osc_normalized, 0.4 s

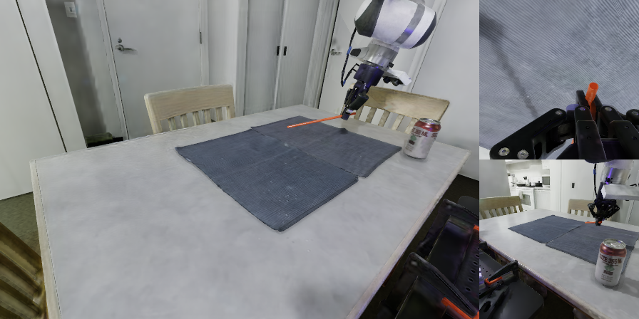R 542 -270 102, 17 22 -96, -67 74 5, 8. Camera 196 508 319, 66 -59 -47, -64 -76 5

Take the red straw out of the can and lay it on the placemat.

[0.022, 0.015, -0.244, 0.157, -0.219, -0.018, 1.00]
